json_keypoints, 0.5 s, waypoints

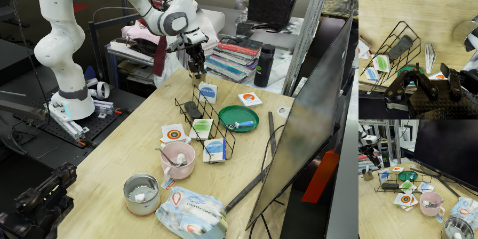R 456 351 153, 29 0 -96, -8 100 -3, 60. Camera 901 -693 832, -36 67 -65, 88 47 0
{"arm": {"points": [421.8, 351.6, 268.2, 459.7, 311.3, 154.3, 453.2, 391.5, 152.2]}}

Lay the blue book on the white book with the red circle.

{"arm": {"points": [428.8, 360.1, 264.7, 467.4, 321.8, 150.5, 460.9, 401.6, 149.6]}}
